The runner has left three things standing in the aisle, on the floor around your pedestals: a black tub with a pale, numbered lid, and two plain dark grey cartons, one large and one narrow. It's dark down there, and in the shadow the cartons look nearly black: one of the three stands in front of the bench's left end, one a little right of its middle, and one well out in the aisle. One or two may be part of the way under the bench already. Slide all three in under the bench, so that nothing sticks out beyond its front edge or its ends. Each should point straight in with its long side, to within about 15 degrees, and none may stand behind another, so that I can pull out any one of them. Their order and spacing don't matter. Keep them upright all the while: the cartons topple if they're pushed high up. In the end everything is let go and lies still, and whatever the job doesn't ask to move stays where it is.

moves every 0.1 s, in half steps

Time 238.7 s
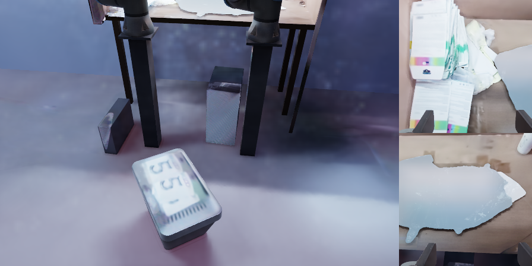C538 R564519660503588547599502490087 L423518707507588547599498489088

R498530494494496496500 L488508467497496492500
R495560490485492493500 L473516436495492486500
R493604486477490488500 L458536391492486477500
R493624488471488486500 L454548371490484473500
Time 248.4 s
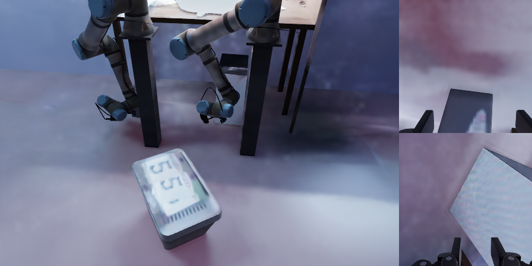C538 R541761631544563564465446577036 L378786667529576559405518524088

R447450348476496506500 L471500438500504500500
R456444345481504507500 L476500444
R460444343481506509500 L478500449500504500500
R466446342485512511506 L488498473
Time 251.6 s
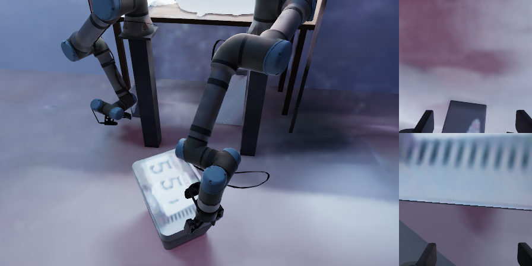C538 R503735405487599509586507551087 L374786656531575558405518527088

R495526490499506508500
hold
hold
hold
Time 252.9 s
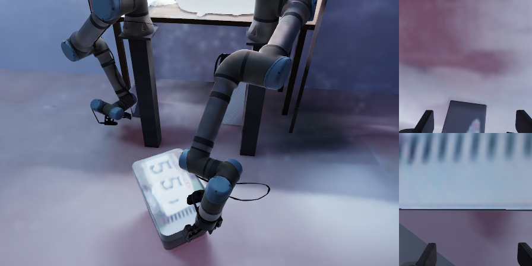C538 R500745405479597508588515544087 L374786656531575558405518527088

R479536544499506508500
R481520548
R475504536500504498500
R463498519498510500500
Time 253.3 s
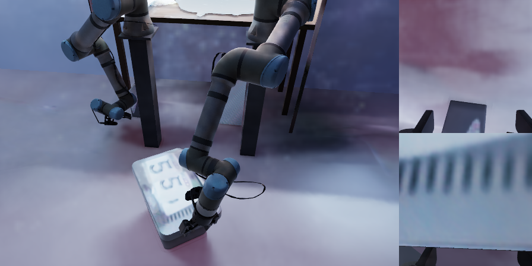C538 R497748412477597509589517542087 L374786656531575558405518527088

R449500516500516500500
R441504520500518500500
R430506527502522500500
R424506532500524500500
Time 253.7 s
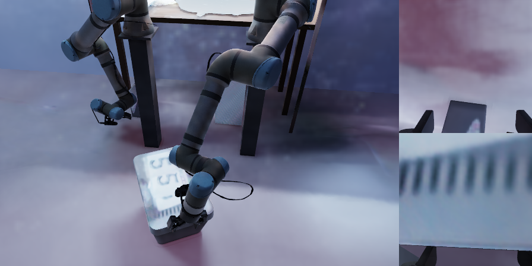C538 R484747416478597511594518530087 L374786656530575558405518527088

R421506538500524500500
R421508542500524498500
R423506546500524498500
R425506548502526498500
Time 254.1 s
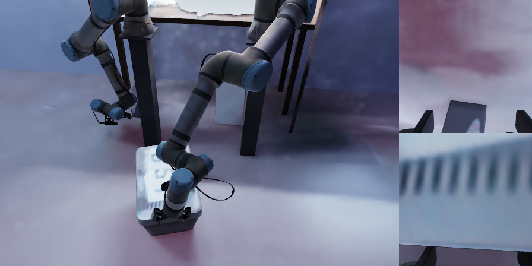C538 R469747423481597514597517516087 L374786656530575558405518527088

R430506553502524498500
R430504553502524498500
R434506561500524496500
R434504559500524496500
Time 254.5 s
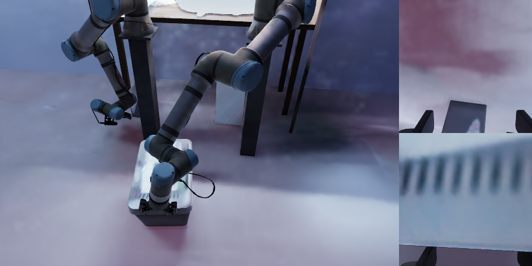C538 R457748433485597517599515501087 L374786656530575558405518527088

R441506565499524492500
R438502563499524492500
R445506570501524490500
R445500568501524490500
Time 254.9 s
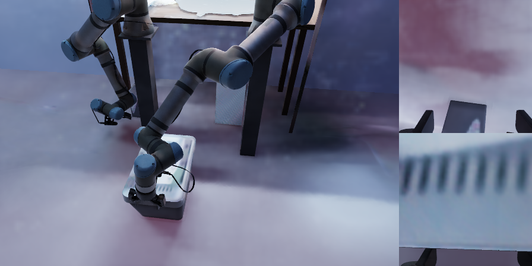C538 R445748444492598519598510486087 L374786656530575558405518527088

R453502576501522488500
R460504579501522488500
R466500581501520490500
R472500582503518490500
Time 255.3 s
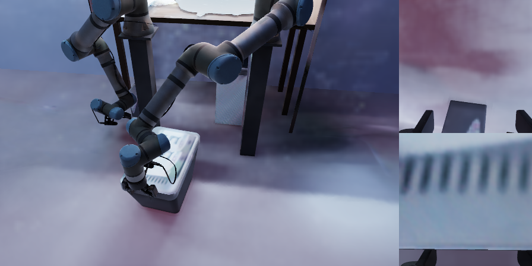C538 R438748459502598520596503473087 L374786656530575558405518527088

R482502584505516492500
R488502581506514494500
R497502570506510496500
R498498558506506496500
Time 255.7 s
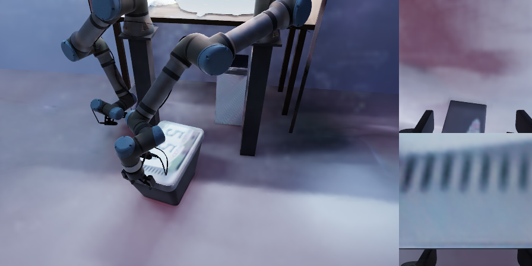C538 R437748473508597523594500466087 L374786656530575558405518527088

R500498530
R499500514
hold
hold
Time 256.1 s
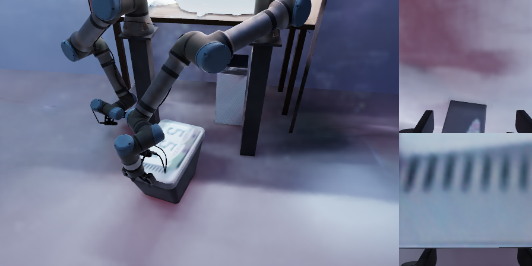C538 R436748475509597525594500465087 L374786656530575558405518527088

R513502513502498500500
R524502526504496500500
R539500543508492497500
R544500549510492497500
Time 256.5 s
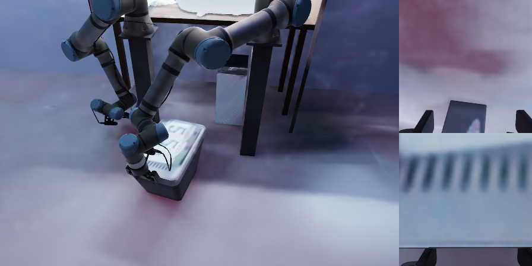C538 R441749481509596528595500468087 L374786656530575558405518527088

R553502562512490495500
R555502568514488497500
R558502578514486495500
R554500582514488497500
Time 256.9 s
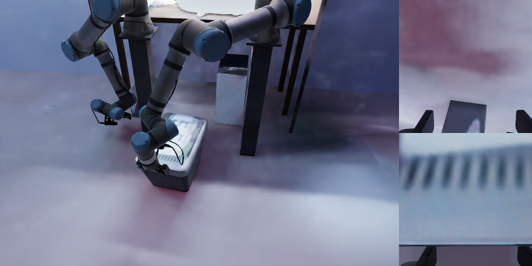C538 R452749494509593536597500475087 L374786656530575558405518527088

R555500586516488497500
R553500588516488497500
R551500588518488497500
R547500589518488497500
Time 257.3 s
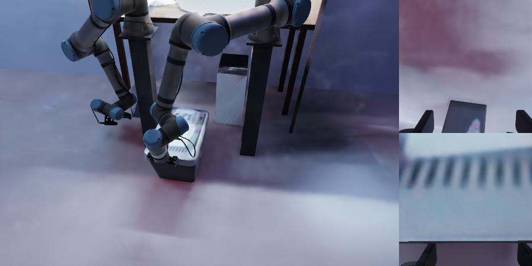C538 R461749510508588546598500483087 L374786656530575558405518527088

R545500591518488497500
R543500593516488497500
R541500593512490499500
R539500593510490499500
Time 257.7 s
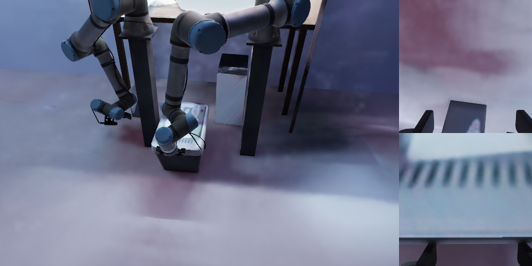C538 R468749524506584554599500489087 L374786656530575558405518527088

R535500596506490500500
R531500596504492500500
R525498596502494500500
R521500599502494500500
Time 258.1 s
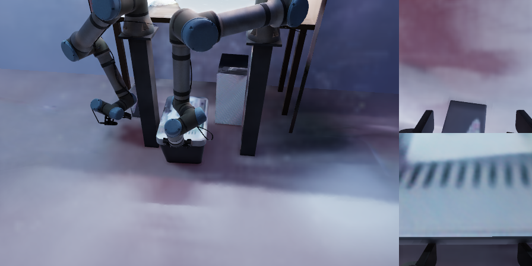C538 R474749544503582557600500495087 L374786656530575558405518527088

R518502603
R516504603
R514502603
R512502601500498500500
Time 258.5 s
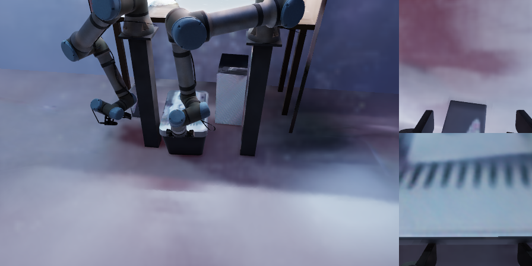C538 R476748562502582557600501496087 L374786656530575558405518527088

R510502604
R510504604
R508504604
R508504604
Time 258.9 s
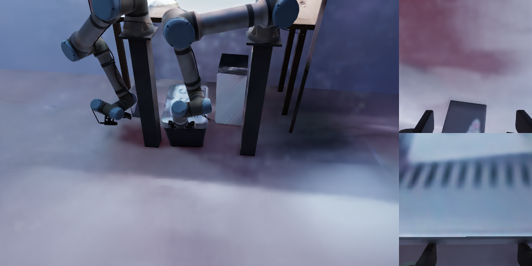C538 R477749579501582557600501497087 L374786656530575558405518527088

R506502602
R508502602502500498500
R508502602506500498500
R510504604510500499500
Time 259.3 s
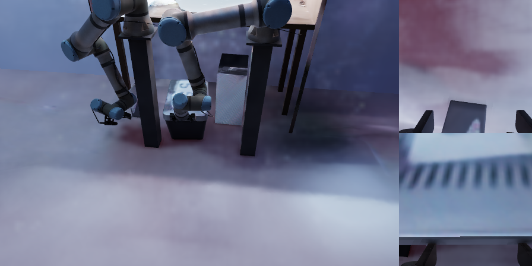C538 R477748600501581559600500497087 L374786656530575558405518527088

R507502566506500500500
R504502528
hold
hold
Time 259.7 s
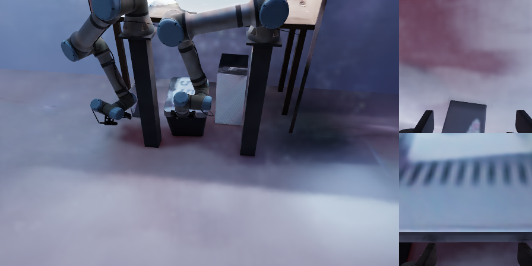C538 R478749605502580560600500497087 L374786656530575558405518527088

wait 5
R505500518
R509500533498498500500
R514502557
R517502565496498498500
